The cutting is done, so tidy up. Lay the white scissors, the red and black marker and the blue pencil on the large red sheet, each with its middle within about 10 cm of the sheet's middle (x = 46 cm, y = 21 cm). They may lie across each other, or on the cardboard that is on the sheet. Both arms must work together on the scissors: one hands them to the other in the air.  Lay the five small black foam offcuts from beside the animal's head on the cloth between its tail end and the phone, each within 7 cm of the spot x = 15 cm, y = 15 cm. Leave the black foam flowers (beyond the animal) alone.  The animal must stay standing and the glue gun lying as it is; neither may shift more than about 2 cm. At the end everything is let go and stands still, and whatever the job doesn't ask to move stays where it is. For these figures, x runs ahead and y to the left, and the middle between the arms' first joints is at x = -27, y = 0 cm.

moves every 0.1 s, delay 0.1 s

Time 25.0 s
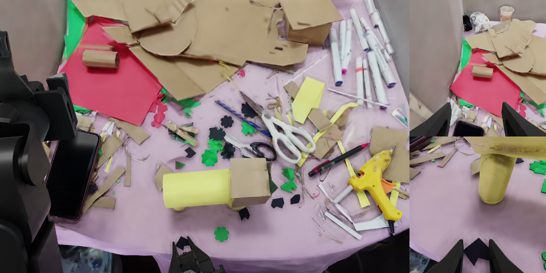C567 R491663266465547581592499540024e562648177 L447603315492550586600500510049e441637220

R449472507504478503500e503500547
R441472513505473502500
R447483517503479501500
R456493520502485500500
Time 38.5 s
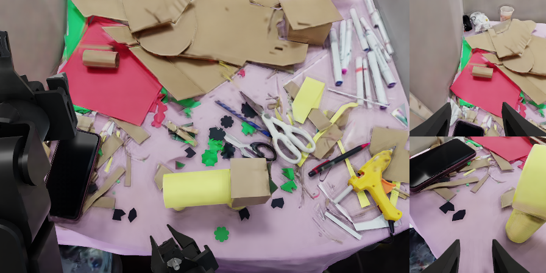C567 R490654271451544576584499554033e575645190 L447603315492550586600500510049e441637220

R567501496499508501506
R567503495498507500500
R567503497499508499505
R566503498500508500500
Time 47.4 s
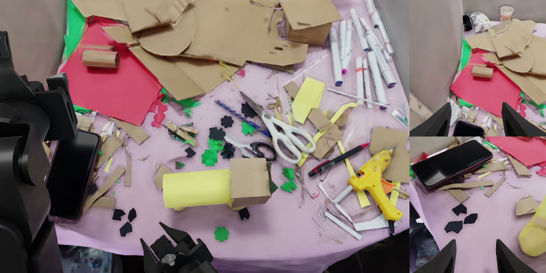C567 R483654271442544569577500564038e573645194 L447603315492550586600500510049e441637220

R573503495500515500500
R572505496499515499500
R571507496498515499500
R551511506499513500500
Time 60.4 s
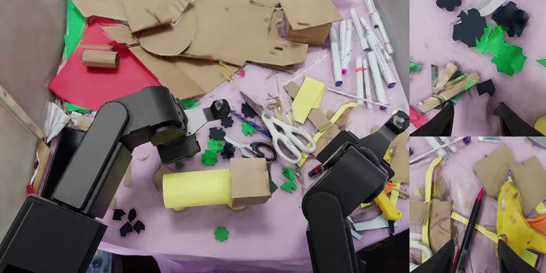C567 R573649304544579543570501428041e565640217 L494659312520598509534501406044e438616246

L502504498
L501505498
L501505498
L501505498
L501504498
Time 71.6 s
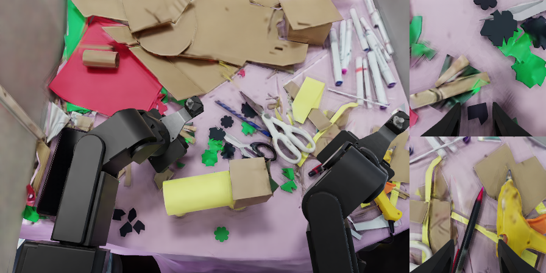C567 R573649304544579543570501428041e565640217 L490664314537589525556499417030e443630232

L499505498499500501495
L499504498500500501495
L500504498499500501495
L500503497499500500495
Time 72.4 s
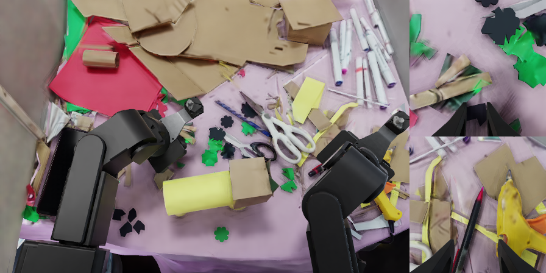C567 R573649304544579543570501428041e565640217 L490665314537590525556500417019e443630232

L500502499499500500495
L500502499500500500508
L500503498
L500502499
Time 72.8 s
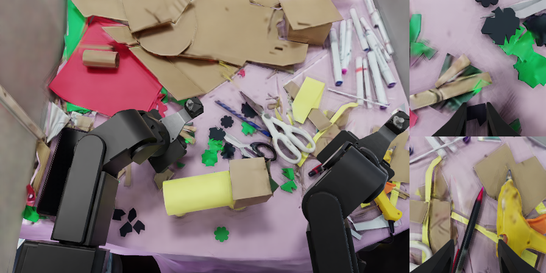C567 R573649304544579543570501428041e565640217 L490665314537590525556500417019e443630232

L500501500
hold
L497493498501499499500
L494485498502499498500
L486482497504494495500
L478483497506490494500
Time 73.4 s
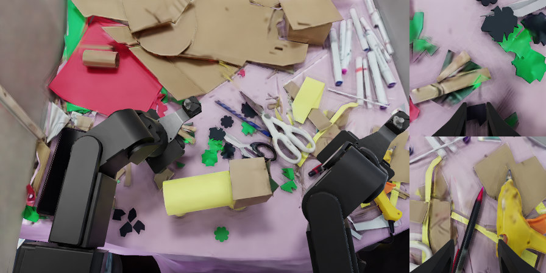C567 R573649304544579543570501428041e565640217 L488661314538589527559500419019e442632229

L473489491506486494500
L471491488507483494500
L478491482508483494500
L482492477509482495500e500520453
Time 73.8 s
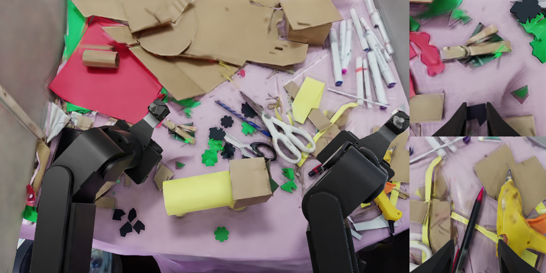C567 R573649304544579543570501428041e565640217 L478660310537584539574499433019e440637218

L491492473509483495500e506519451
L495493472508487497500
L499491479507490496500
L505491484506492496500
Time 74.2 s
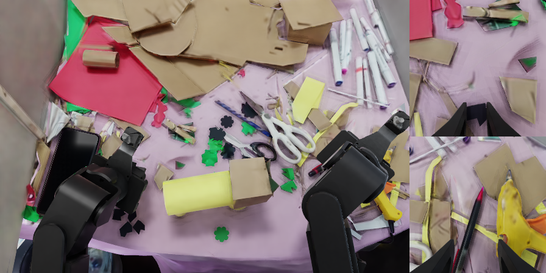C567 R573649304544579543570501428041e565640217 L471661299528579554588501453019e441644200

L504492487505494497500
L503495487504495497500
L501496490503495498500
L503495492502496497500
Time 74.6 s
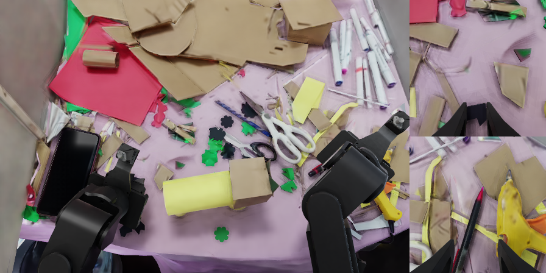C567 R573649304544579543570501428041e565640217 L471662295525577559592501461019e444646192

L504496495503498497500
L503498496503499498500e497501493
L502502495e496500493
L503502494501500500500
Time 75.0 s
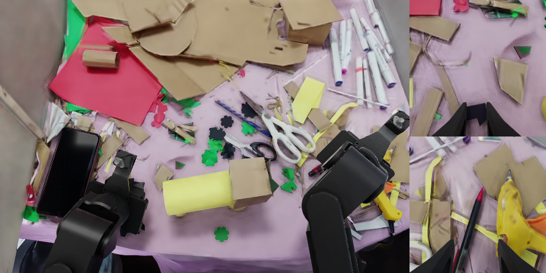C567 R573649304544579543570501428041e565640217 L471662294525575561593499463019e445647190

L500500496
L501498497
L501496499
L501496499
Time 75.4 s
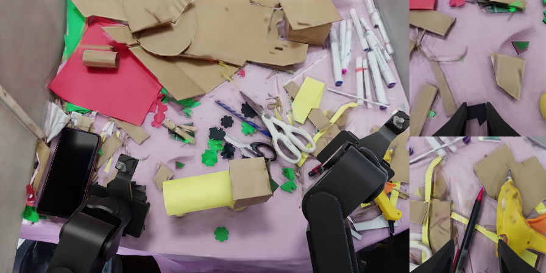C567 R573649304544579543570501428041e565640217 L472663293525575561593499463019e445647188

L501496499
L501496499
L501497499
L501498499
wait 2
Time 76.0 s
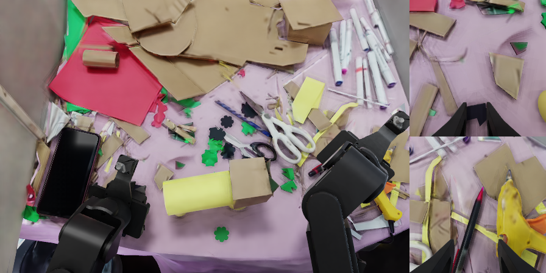C567 R573649304544579543570501428041e565640217 L472663292525575562593499463019e445647188

hold
hold
R508508508500501500495 L500500500500500500514
R516516516500501500495 L500500500500500500512
R522520519498502499495 L500489502501499500507
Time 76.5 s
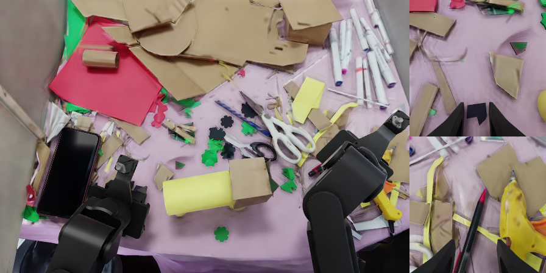C567 R574654306543579544570502429037e566639218 L472662292525574562593499463030e445647188

R525514522499503498495 L499479503
R517512517500502499495 L498468511506496499500
R511512510499501500495 L496464518509493497500
R506513505499501500495 L495459525511491496500e506499517
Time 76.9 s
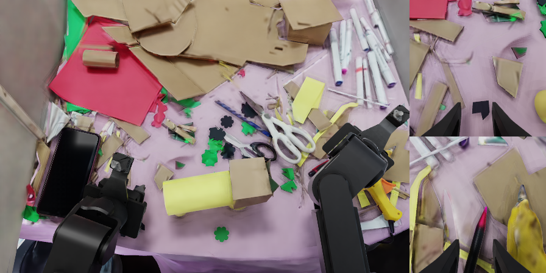C567 R580660312544579542569501427030e567638221 L470655294521572566595501469030e446647189

R505511504500501500495 L494459529513489496500e506498519
R502505504 L494461529513489497500
R501500503 L498462527512490496500
R500498503500500500495 L502475517508495496500
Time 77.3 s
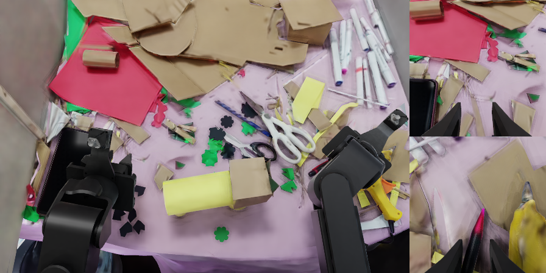C567 R581664312545579542568500427026e567638220 L466641304511559580599501485030e449646194

R500497504500500500495 L501488507503499498500e500499507
R500497504501500500495 L499497502
R500496504501500500495 L501497502
R500497503501500500495e505498503 L501498502
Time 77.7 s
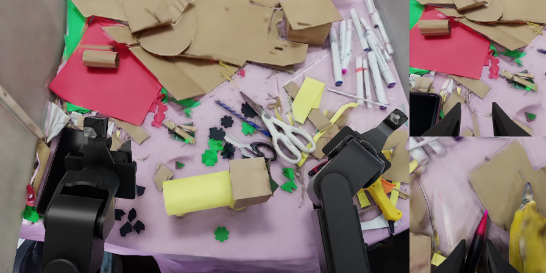C567 R582663312545579542568500427017e567638221 L466638306511557582599500487030e451646197

R501498502501500500495 L500498502
R502499501500499499495 L500498502
R503499500500500499495 L499498502
R502499500500501500495 L500498501
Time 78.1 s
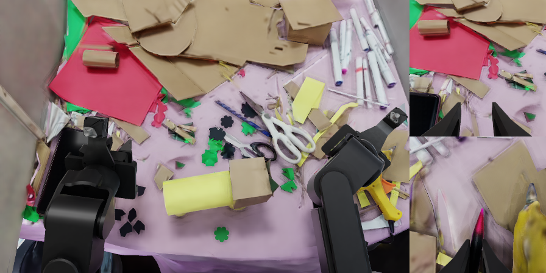C567 R581663313544579542568501427010e568638221 L466638306511557582599500487030e451646197

R501499500500500500495 L500499501
R500499501500500499495
R500500500500500500495
R499500500500500500495
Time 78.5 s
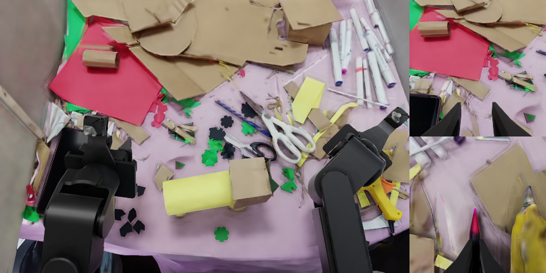C567 R581663313545579542568500427007e568638221 L466638306511556582599500487030e450646197

R500500500500500500507
hold
hold
hold
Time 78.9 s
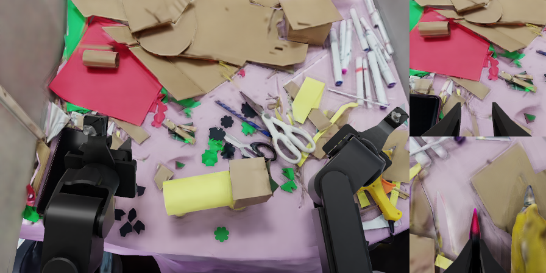C567 R581663313545579542568500427007e568637222 L466638306511556582599500487030e450646197

R502485502500500500508
R504470504
R499459512505498504500
R491457516508497508500
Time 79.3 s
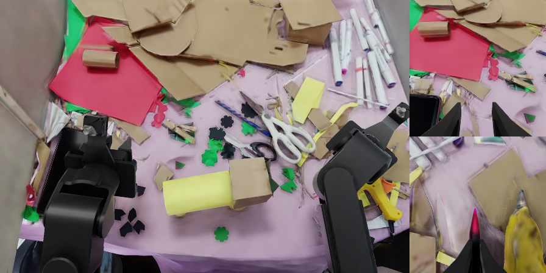C567 R582658313544581540568499427007e570636223 L466638306511556582599500487030e450646198

R476462518510495517500 L512490505497500487500e500497512
R465464521513492523500 L525480511494501474500e510495523
R458463522515492526500 L528472517495502473507
R447464524516490530500 L530475516493501470507
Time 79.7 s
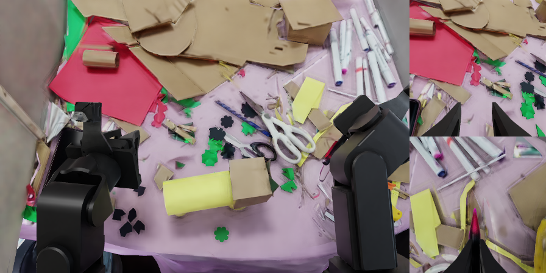C567 R572645321518583553571526435007e569634228 L472632309526556579596476486031e452644203

R446465525517490531500 L532479514492501469508
R451465524516491531500 L532478515492501469505e517491523
R452467522515491531500e480496508 L530479515492501470506e511491522
R452467522514491531500e482495508 L530480514493503473500
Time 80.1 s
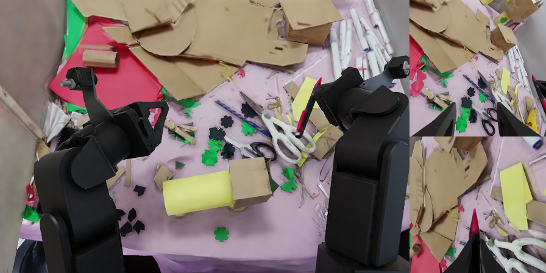C567 R547629333466562571553574460007e558632231 L486619315555543572570430489041e463641214

R454471522513490529500 L529480514492501470506
R470486513507494518500e482496505 L523488509495501481500e511494510
R488502503499499506500e492499501 L511499503497501495500e488499504
R478493508504496514500 L509497505495501491500
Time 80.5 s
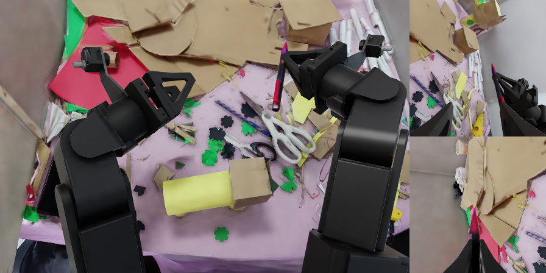C567 R535620338447542573536590475007e553631234 L494612319567530568547412492046e468638220

R478492509505496513500e491498502 L509495505496500488500e500497505
R469489514506494518500e488494507 L522486509496501482500e511494509
R474490509506494514500e492496504 L518493504496502488500e503497506
R490504504498499504500e493497503 L506500504498500496500e496498504
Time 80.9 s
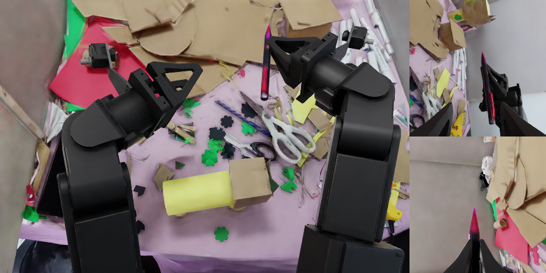C567 R527615342434522572518597487007e551629235 L498608321572521567530405497046e466637222

R477491509505495515500 L516492505496502487500
R457477518511491527500 L512496505496501488500
R444478523510488531500 L507498505498500495500e495498504
R460491513504491519500e494486515 L505503500e488501501
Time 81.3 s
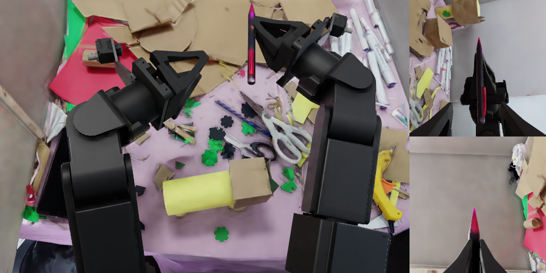C567 R515603349425487565487599504007e547626239 L502604323575511565514401500046e466635224

R483511505496497505500e503497504 L500507500499500503500
R498513498 L499505501
R504512498 L501504500
R502511498 L501503500
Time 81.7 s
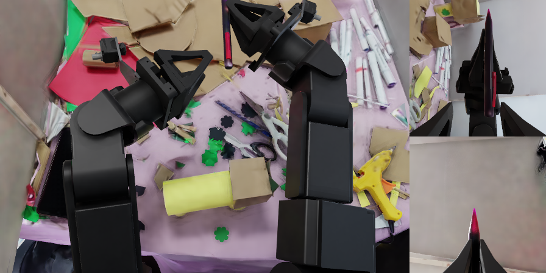C567 R509603350424485563482598502007e546623243 L502605323575513565518402500046e464635225

R501511498 L501502500
R501509498 L501502500
R501507499
R501503499
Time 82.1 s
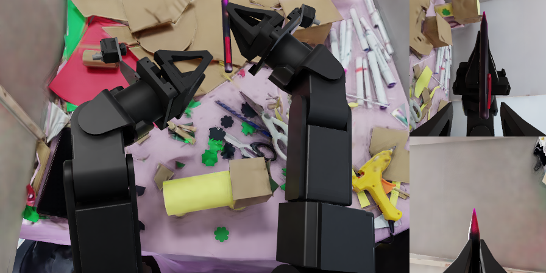C567 R510605350424486563482598501007e546623242 L502606324575513565518402500046e464635225

hold
hold
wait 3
L510500511501500500495
L519499524501500500495
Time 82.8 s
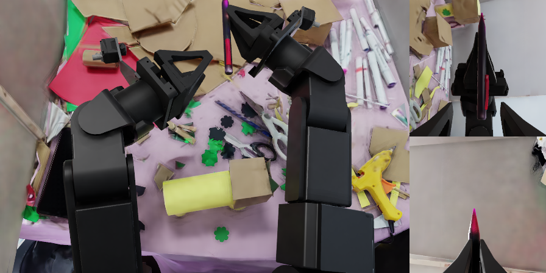C567 R510606350424486563482598501007e546623242 L502606325574513566518402500044e464634226

L523500524499501500494e494486523
L521498520500502500494e488487521
L512505513500502504494
L503508513
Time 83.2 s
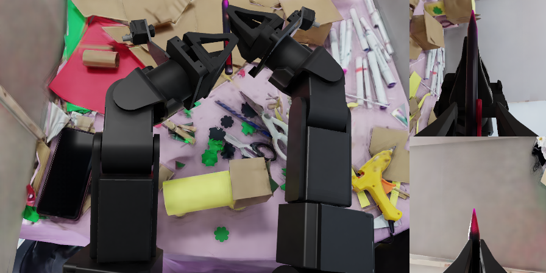C567 R510606350424486563482598501007e546623242 L512606333575512565516401500035e465631232

L501503507
L500499503e489497505
L499498501501500501495e489498504
L496499502502500503495
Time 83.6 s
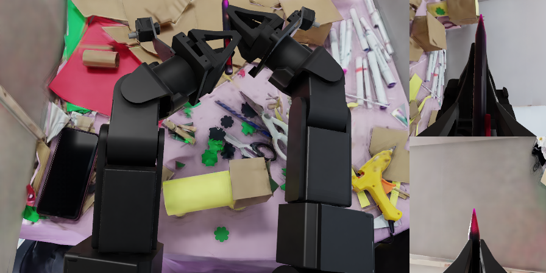C567 R510606350424486563482598501007e546623242 L514607334576512564516401500032e464630233

L495499502501499502494
L495499502501499502494
L496498502501500501494
L497498501501500500494
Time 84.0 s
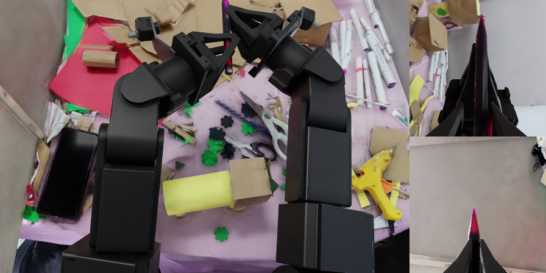C567 R510606350424486563482598500007e546623242 L512607335575513565517401500023e462630234

L499499501500500500494
L501501499500500500494
L501500500500500500494
L501501499500500500494
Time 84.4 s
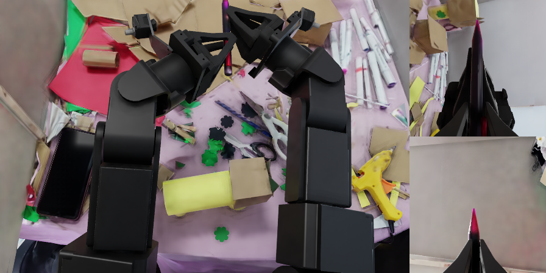C567 R510606350424486563482598500007e546624242 L512606335575513565517402499016e462629234

L500501499500500500495
L501501499500500500495
L500500500500500500507
hold
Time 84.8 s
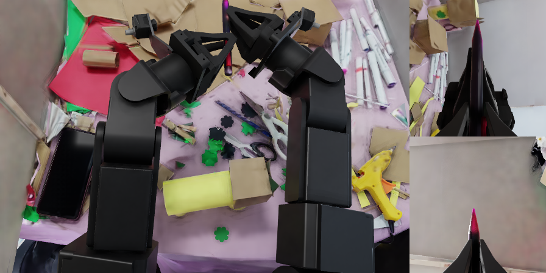C567 R510606350424486563482598500007e546624242 L512606335575513565517402499015e462629234

hold
hold
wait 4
R500499501500500500514
R500499501500500500513
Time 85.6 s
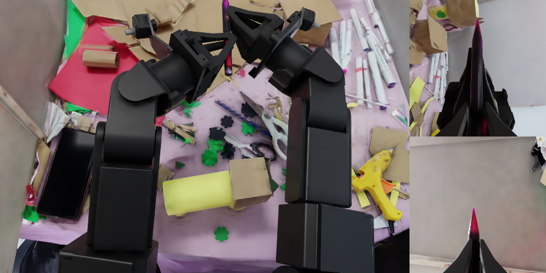C567 R510606350424486563482598500012e546624242 L512606335575513565518402499015e462629234

R499500500500500500508
hold
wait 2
R512503495
R523505490500499498500
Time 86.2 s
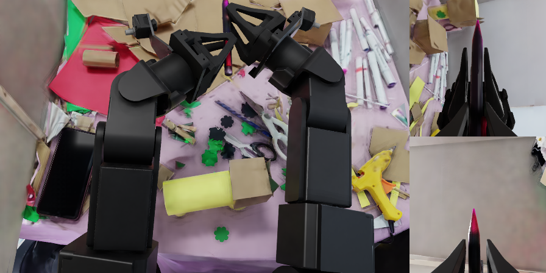C567 R510606349423486563482598500019e548624241 L512606335575513565518402499015e461629234

R531513484502498491500 L487502502498498504500
R533522480503496485500e542514486 L473504504497497508500e469495507
R525528475505493477506e550512486 L463507509496492518500e460489513
R520530472507490470506 L461510512495489526500
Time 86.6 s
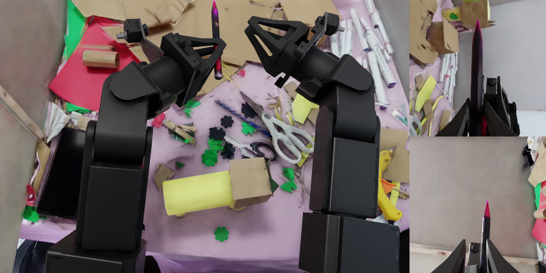C567 R521611342418498557501600505022e558627238 L502613337567530568531405511015e454627237

R517528471507489470508 L472506510494491526500
R517527471507489471505 L474510510493491528500
R518528471507489471507 L470512511493490528500
R519529471506489471505 L464520512491489528500
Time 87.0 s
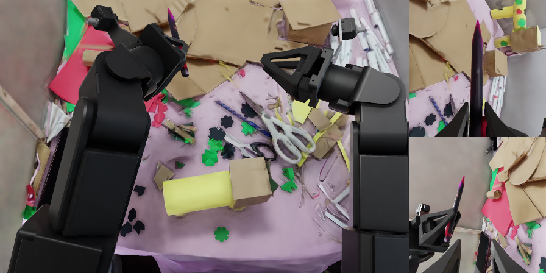C567 R528621331415528544540589521031e575628234 L489618340537559572562427528015e444619244

R519529471506489471506 L461526510490489528500
R518528471507489471504e543493487 L456527509489489528500
R517529471506489472507e543491487 L449529507489489528500
R518530471505490471505 L443530507490488528500
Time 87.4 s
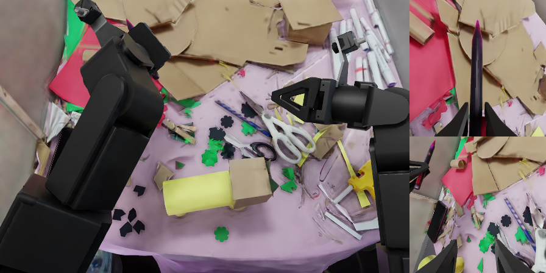C567 R535631321427557537568563538038e589626230 L471629343499577564578461548015e439609251

R513529474503492475500 L443533504490489526500
R510529474503492477500 L444534503490489524500
R511531476502493478500e525491491 L455532503492491519500
R511532476501495479500e524490492 L466530502494493513500
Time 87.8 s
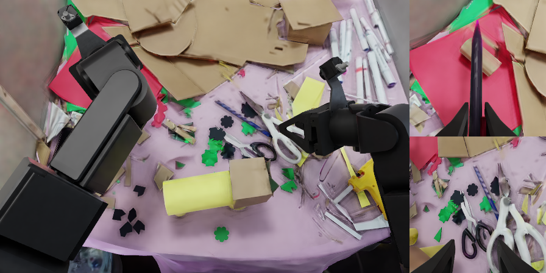C567 R540641312446577534580535549040e598624227 L450642344465578552578493563015e438604255

R508521485500497486500 L483528502497497507500e514506499
R499508491499498497500 L499526503
R499504496 L508526500498499498500
R500504496 L506528496497499498500
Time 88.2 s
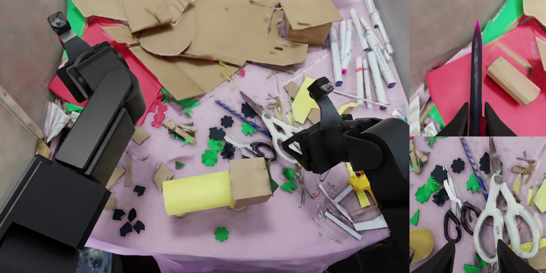C567 R542646310455583534583524551040e603621226 L443648347457575551576499565015e440604255

R500504496e509493501 L504524496497500499500
R500504496e510491502 L505520496
R504503498 L507513497
R502497503 L508509497
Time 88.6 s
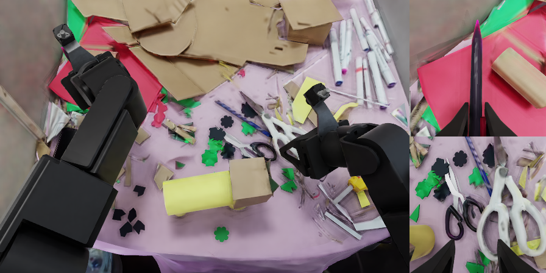C567 R542648308455583532582524551040e605620226 L442655346457576549576501565015e443605255

R500496503 L508505498
R500497503 L508505498
R500498502 L508504498
L508505498
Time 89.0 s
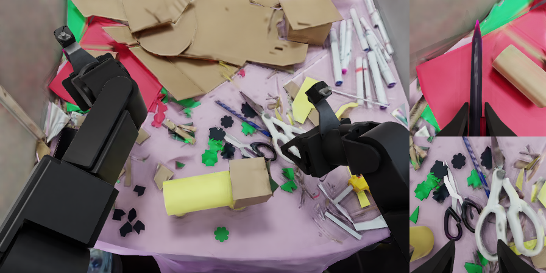C567 R542647308455583533583524551040e605620226 L442655346457576549576501565015e443605255

L507504498
L504503499
hold
hold
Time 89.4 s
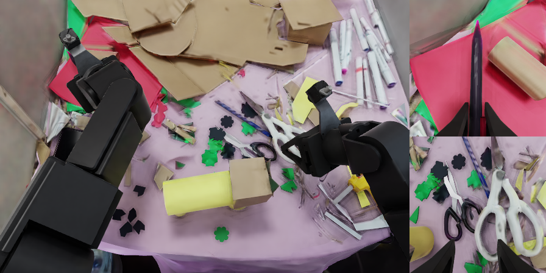C567 R542647308455583533583524551040e605619226 L444656346458576549576501565015e444606255

hold
hold
R497508500496498498493 L500499500500500499514
R494515501493496496493 L500499500500500499510
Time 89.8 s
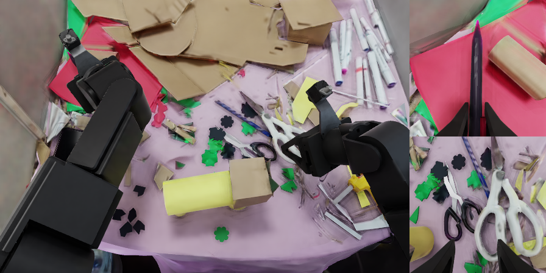C567 R542647308456584532582524552037e605619228 L444656346458577549576500565020e444606255

R493519503492495496487 L499498501501500500505
R490521501492496497491
R490520500494498497500e494493513 L501489499
R491518499496498498500e497493511 L503478499
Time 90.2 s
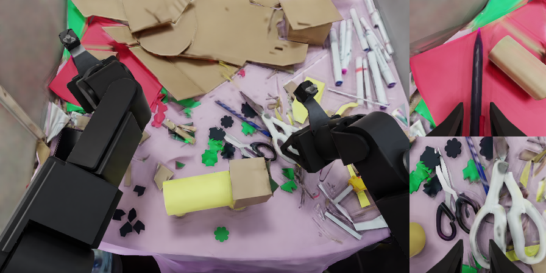C567 R540654309459589522581524553024e603617232 L445656345459578547575500566025e444605255

R495514499497498497500 L508469502502501502500
R499513499496500498500 L505469502502501502500
R497511499497500499500 L504474504503501502500
R497507499 L503474505504501502500
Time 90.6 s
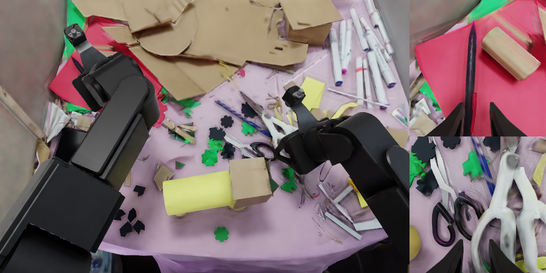C567 R540658309462590519581524553024e603615234 L450649343460579547576500565025e443604256

R495503499e501495505 L503479503
R494502499e502493506 L502482503502500502500
L500483503
R503501500 L501485503
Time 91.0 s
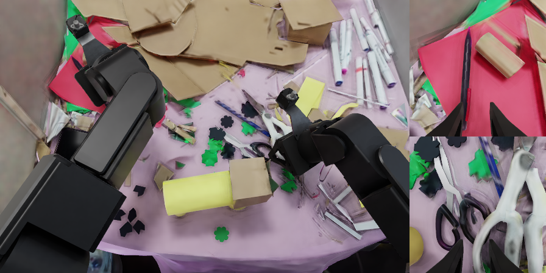C567 R538659308461590517580524554024e603614236 L452645343459579546576501565025e443603257

L502486503503501501500
L502486503
L501486503
Re504494503 L499487503
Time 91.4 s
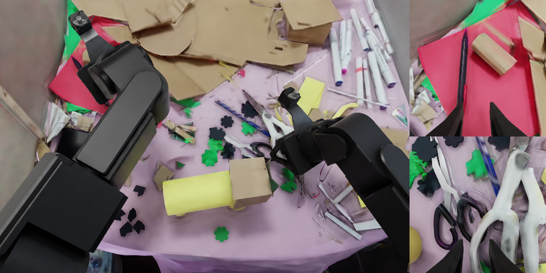C567 R538659308461590517581524554024e603613236 L455643343460579547576500565025e444602257

R500501500500500500493e504493503 L498489504
R502499501500499499493 L497491504
R501498502501500500487 L496493503
R500499502501500500489 L496493503
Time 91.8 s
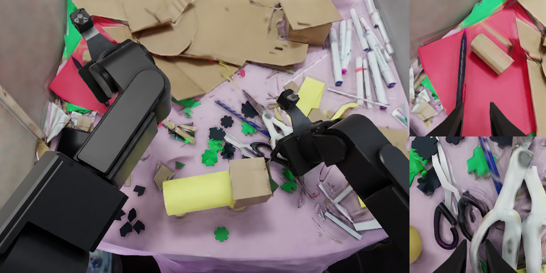C567 R538659308461591517580525554016e604612236 L455642343460578548576500565025e444602257

R500499501500500500491 L496493503
R500499501500500500495 L496494502
R501499501500500500495 L497496501
R500500500500500500495 L498498501
